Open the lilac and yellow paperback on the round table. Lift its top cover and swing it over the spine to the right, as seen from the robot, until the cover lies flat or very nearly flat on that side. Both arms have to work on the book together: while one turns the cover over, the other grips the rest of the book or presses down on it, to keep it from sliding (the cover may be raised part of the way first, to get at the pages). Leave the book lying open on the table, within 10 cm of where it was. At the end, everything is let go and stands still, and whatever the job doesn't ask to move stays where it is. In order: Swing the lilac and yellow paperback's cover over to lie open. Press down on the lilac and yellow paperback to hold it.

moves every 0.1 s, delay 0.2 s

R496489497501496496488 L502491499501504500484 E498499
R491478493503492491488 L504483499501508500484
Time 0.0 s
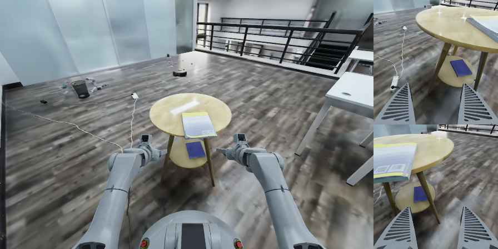C537 R563660406498564577600503500119e554602258 L457664404503566575600497498119e441602259 E500536

R487474489503489488478 L505478498501510500473
R485474487503488487485 L505474499502511500482
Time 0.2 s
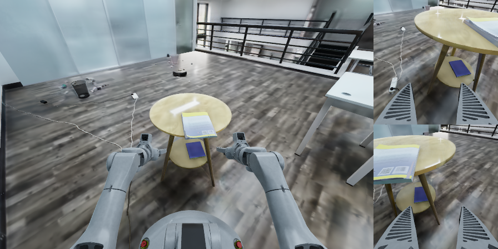C537 R561657405497563578600499504109e555602257 L458661405506565576600497494106e439602259 E500536

R483474487504488486478 L506472501502512500472
R480476486504488486486 L507473502502512501482
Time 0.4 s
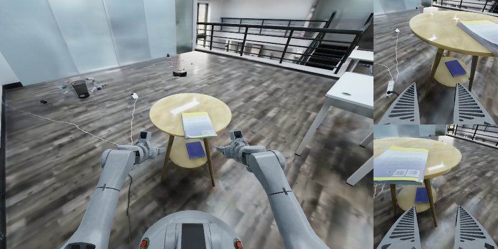C537 R557651403496561579599490512093e559603254 L459657404512564576599497487086e435601259 E500536

R477478486504488487478 L508473505502511501472
R477479487504488487485 L508473506502511500482
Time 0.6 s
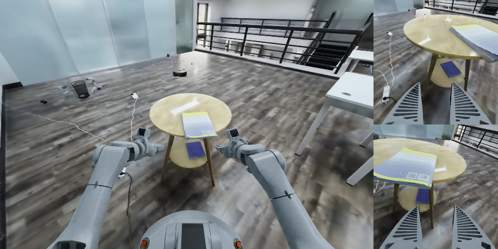C537 R553645401495559581596480520077e563604252 L461652404519563575598497478065e430599260 E500536

R475481487503488486478 L509473507503512500472
R474481488504488486486 L510474508503512500482
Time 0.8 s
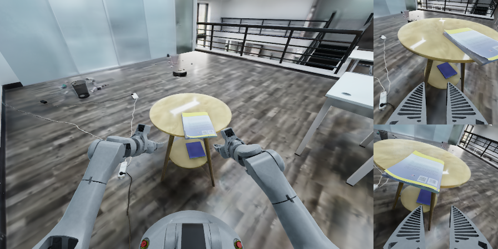C537 R547641398493557582591471528061e567604250 L463647405525562574595497470045e425597262 E500536

R482483494504491490478 L508480508502509500476
R489489496502494493485 L504486507501506500486
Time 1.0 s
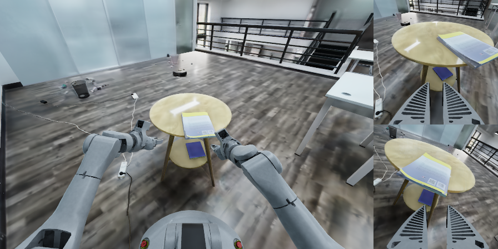C537 R541638395491556582585461535045e571604249 L465642406531561573593498462025e421594265 E500536

R490491497502495494494 L505489505501505500500
R489491498502495494500 L505490505501505500505
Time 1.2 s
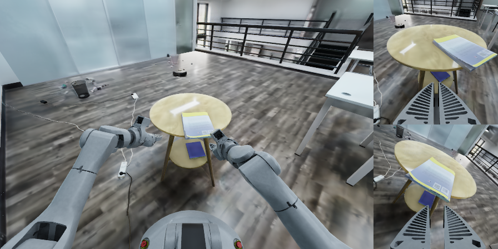C537 R538635394490555583581456539033e574604249 L466639407535560572591498458009e418592267 E500536

R489492497502495495500 L506490505501505500505
R494493499502497497500 L504493504501503500505
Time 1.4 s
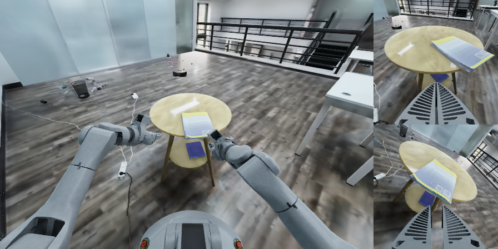C537 R535634393489554583577452542026e576603250 L467636408538560571589498454000e416590269 E500536

R494494499501497497500 L504494504501503500500
R491494498501497496500e500500503 L506494503501504500500
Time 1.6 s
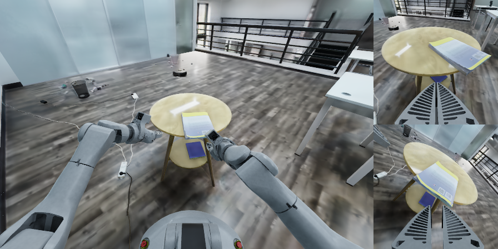C537 R533632392488554583574449543026e578603251 L468635409539560570587499452000e415589270 E500536

R491493499502497495500e499500502 L505492505501504500500
R489494498502496496500 L505493504500503500500
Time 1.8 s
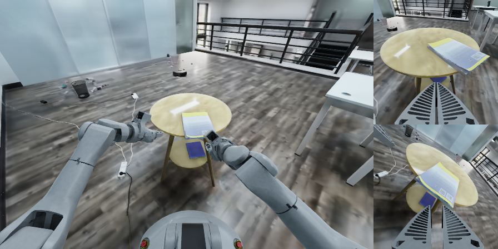C537 R532632392487554583573448544026e579603251 L469634409541559569587499450000e415589271 E500536

R491494498501496497500 L504493504500503499500
R494494499501497497500 L504494503500503499500
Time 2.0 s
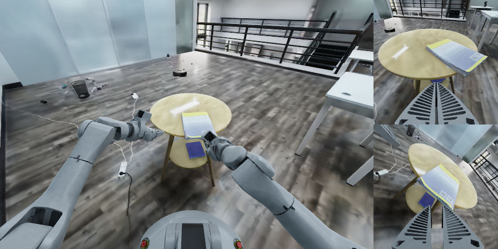C537 R529631391487553584569444546026e579603251 L470632410543559569585500448000e414587272 E500536

R495495499501498497500 L503495503501503500500
R495496499501498497500 L504496503
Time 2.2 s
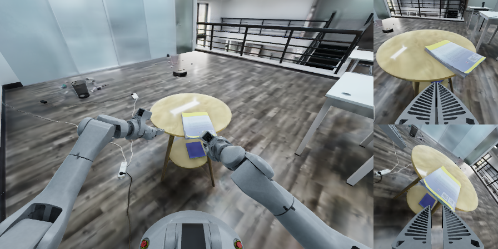C537 R527630390486553584567443547026e580602252 L470631411544559568584499446000e413586274 E500536

R496496500501498498500e497501499 L503496502
R496496500501498498500e496501498 L504496502500502500500
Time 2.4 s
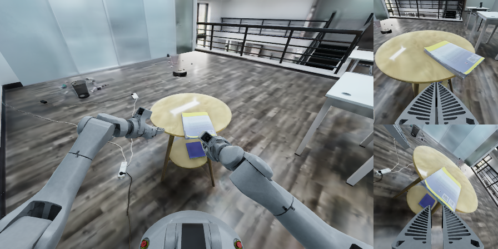C537 R526630390486553584565441548026e580602253 L471631411545559567583500445000e413586275 E500536

R494499498 L504497502
R494501497500498498500 L503497502500502499500
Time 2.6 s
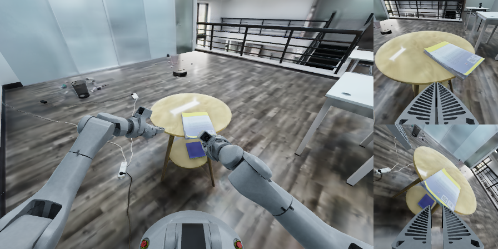C537 R526628390486552584564440548026e580602253 L471630412545558567583500444000e413585275 E500536

R496499499 L503497502501502499500
R497497500501499498500 L503497502501502500500
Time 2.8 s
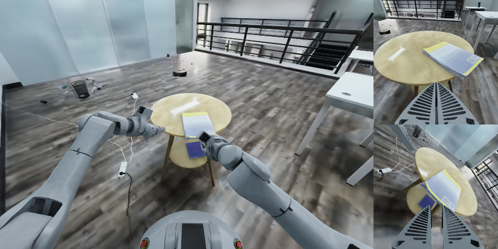C537 R524628389485552584562439549026e579602253 L472629412546559567582500443000e413584276 E500536

R496496500501499498500 L503497501
R496497500501498498500 L503497502500502500500
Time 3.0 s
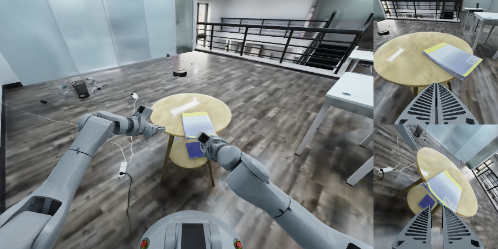C537 R523628389485552584561438550026e580602253 L472629413547558566581500442000e412584276 E500536

R497496500e496501497 L503498502
R496496499501498498500e494502496 L502497502500502500500
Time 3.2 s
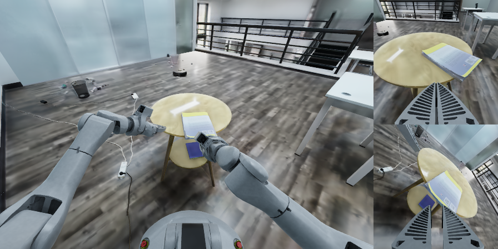C537 R523628389485552584560437550026e580602253 L473628413548558566581500441000e412584277 E500536

R494500497 L503497502
R494502497500498498500 L503496502501502499500
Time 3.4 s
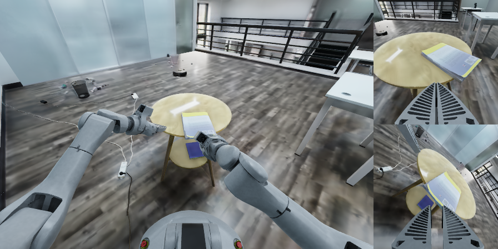C537 R522627389485551584558436550026e579602253 L473628413548558565580500440000e412583278 E500536

R496501498 L503497501
hold
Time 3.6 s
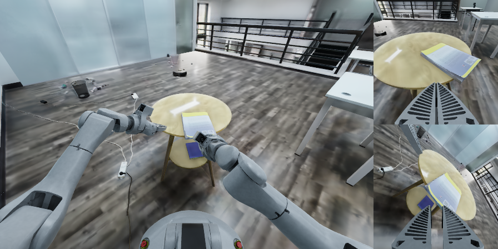C537 R521626389484551584557435550026e579602253 L473628413549558565580500440000e412582278 E500536

hold
hold
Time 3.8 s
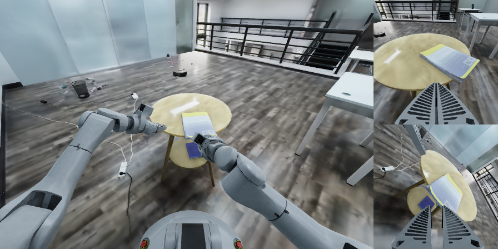C537 R520627388484552584556435551026e579602253 L474627414550557565579500439000e412582278 E500536

hold
B505501499
B509503498
B514504497
B518506497
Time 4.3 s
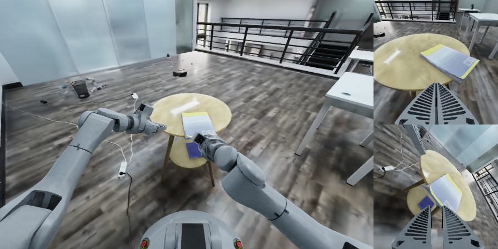C537 R520627388484552584556434551026e579602253 L474627414550557565579500439000e412582279 E500536

B520507497
B521508497
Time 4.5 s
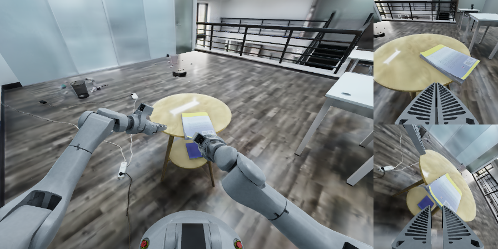C537 R520627389484552584556434551026e579602254 L474627414550557565579500439000e411582279 E500536

B521508497
B521508496
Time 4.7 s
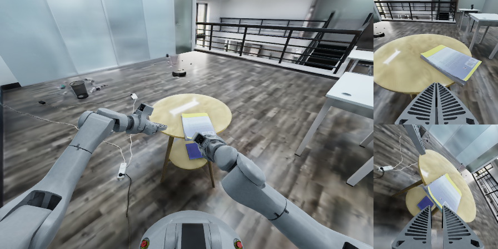C536 R517630391484552584556434551026e576606256 L471631417550557565579500439000e408586282 E500536

B521508496
B521508497
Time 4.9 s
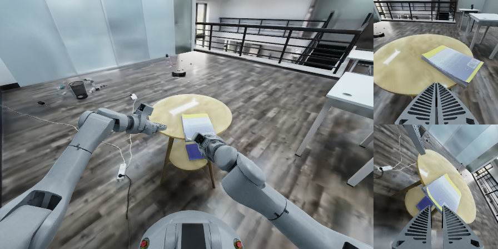C535 R518624391484552584556434551026e577599257 L471624417550557565579500439000e410579281 E500536

B521508497
B516506498
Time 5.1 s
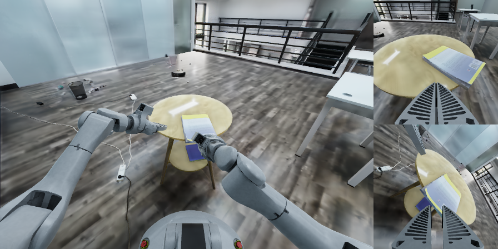C536 R517626389485552584557434550026e574602253 L471626415551557564578500437000e407582281 E500536

B511505498
B507504499
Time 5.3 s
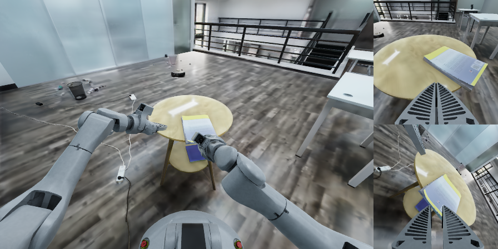C537 R519628390484552584556434551026e578604255 L472629415550557565579500439000e410584280 E500536

hold
hold
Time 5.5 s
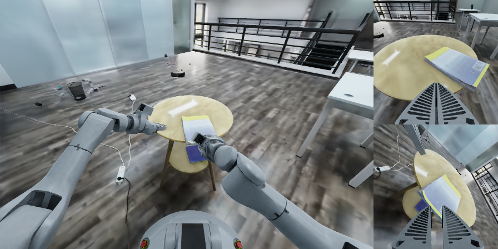C536 R520627392484552584556434551026e579602257 L474627417550557565579500439000e412582282 E500536

hold
hold
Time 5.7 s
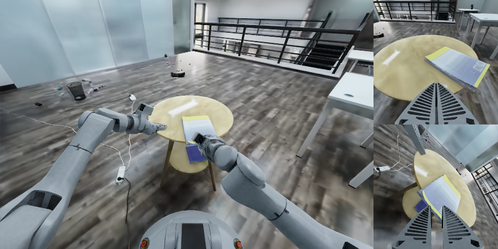C536 R520627392484552584556434551026e579602257 L474627417550557565579500439000e412582282 E500536

R495503501500497497500 L503501501500501500500
R490506502500494493500 L505502502500503500500
R490504505500494492500 L506503502
R491502507500494492500 L506502503500503501500
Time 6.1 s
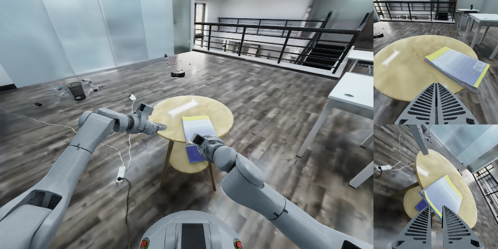C536 R518628391483553583552433553026e580602258 L475627417551557564578500438000e412582283 E500536

R491503507500494492500e499497515 L508503503500503501500
R491503507500494491500e497497513 L507503505500503501500
